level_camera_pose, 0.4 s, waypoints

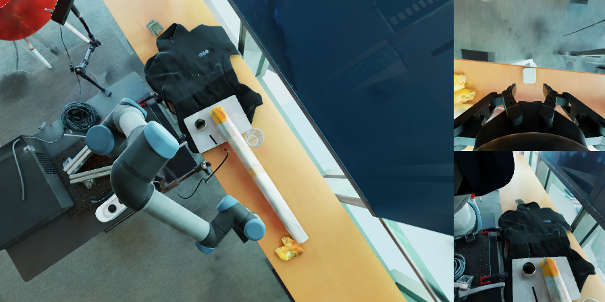R 102 1208 -199, 1 100 1, -62 0 78, 62. Camera 1302, 0 100 9, 100 0 0
R526802200501600501438500578062

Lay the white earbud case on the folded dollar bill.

R524821199500600500436500577062
